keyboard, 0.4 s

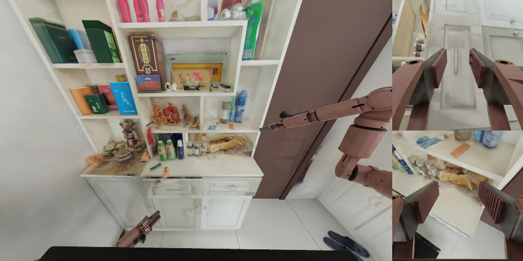R 367 274 520, -38 62 69, 88 1 48, 54. L -229 729 318, 66 10 75, -1 99 -13, 31. Base. Camera 623, 0 48 88, 100 1 0

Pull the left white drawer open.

R> x1 L> x1 B 21 1 0.0
